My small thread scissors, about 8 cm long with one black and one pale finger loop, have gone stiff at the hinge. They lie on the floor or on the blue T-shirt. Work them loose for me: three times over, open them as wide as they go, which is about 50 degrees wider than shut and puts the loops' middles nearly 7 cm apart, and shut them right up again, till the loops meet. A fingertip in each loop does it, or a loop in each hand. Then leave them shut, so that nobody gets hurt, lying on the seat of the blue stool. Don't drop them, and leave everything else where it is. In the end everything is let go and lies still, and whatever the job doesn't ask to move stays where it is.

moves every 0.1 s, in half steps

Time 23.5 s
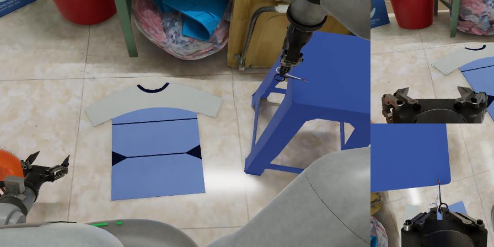C564 R555671363500600500475500403008e558550285 L397760347509556582599502488097e378683202

R549486515500492500493e522518497
R551496517502492498493e524524501
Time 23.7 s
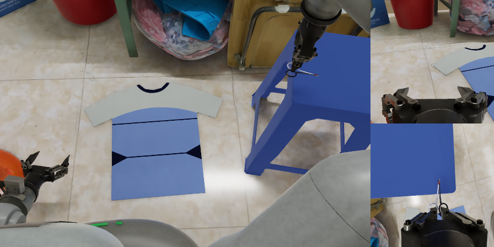C564 R562669365500600500480500402008e560553285 L397760347509556582599502488097e378683202

R557498520500484500493
R572496524500484500493
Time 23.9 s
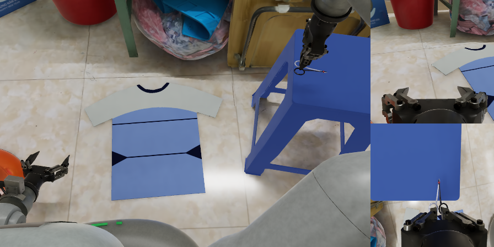C564 R566669366500600500485500401008e562555285 L397760347509556582599502488097e378683202

R549498517502492500493
R549502517502492498493
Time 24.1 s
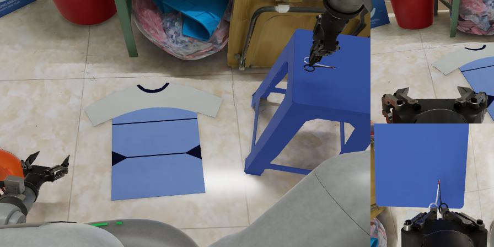C564 R572669369499600500490500401008e563557286 L397760347509556582599502488097e378683202

R561506520500486498493
R574508524500486498493
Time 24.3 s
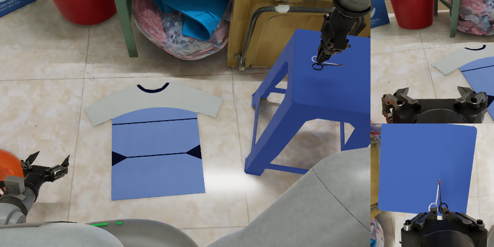C564 R576669370500600500495500400008e564559288 L397760347509556582599502488097e378683202

R549504515500492500493
R549504517500492500493
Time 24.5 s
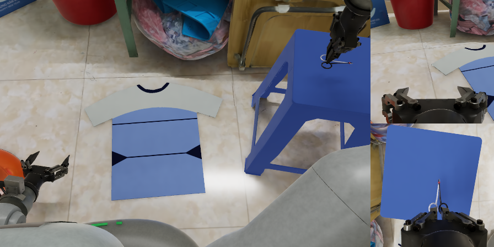C564 R583670372499600500500500400008e565562290 L397760347509556582599502488097e378683202

R562508522500486500493
R572510520502486498493
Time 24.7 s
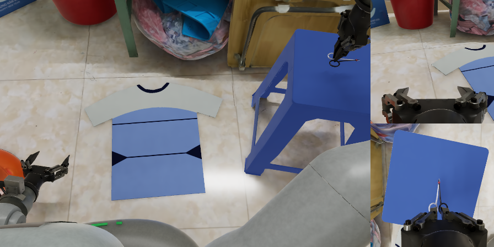C564 R589671374499600500506500400008e565566293 L397760347509556582599502488097e378683202

R551506515502492498493
R526518510
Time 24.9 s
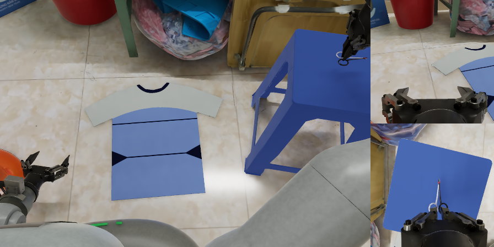C564 R593672375500600500508500400008e566568294 L397760347509556582599502488097e378683202

R513530506
R508534501500498500493
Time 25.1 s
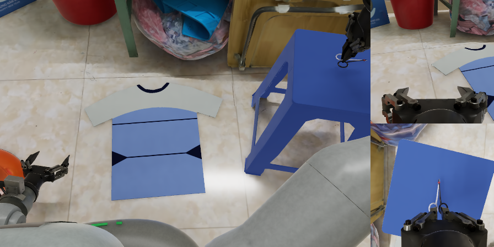C564 R594674376500600500508500400008e566570295 L397760347509556582599502488097e378683202

R508528501
R506522501
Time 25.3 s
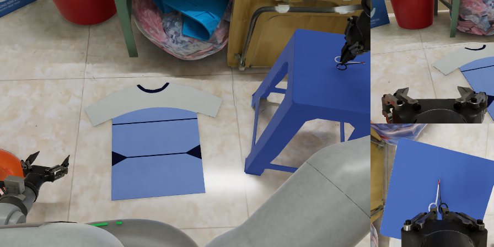C564 R594677376499600500509501400008e566571296 L397760347509556582599502488097e378683202

R506518501
R506516501
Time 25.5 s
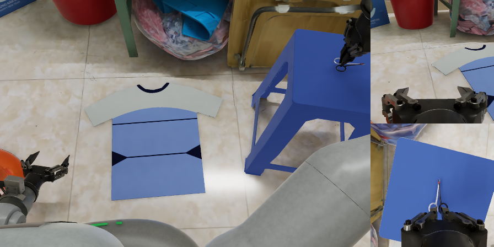C564 R595679376499600500509501400008e566572296 L397760347509556582599502488097e378683202

R506516501
R506516501
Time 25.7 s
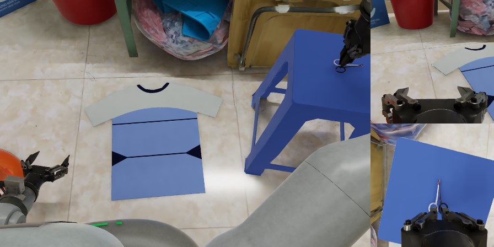C564 R595680376499600500509501400008e566573297 L397760347509556582599502488097e378683202

R506514501
R504510499
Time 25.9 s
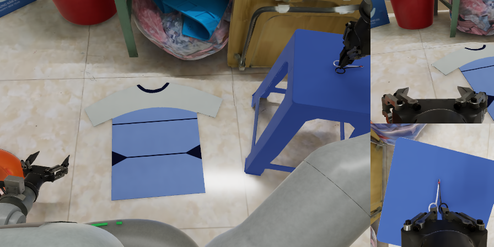C564 R595681376499600500509500400008e566574297 L397760347509556582599502488097e378683202

R504504499
hold
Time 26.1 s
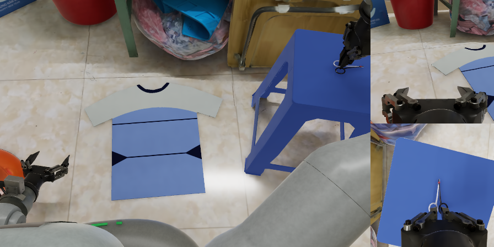C564 R595682376499600501509501400008e566574297 L397760347509556582599502488097e378683202

hold
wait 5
R500500500500498500514
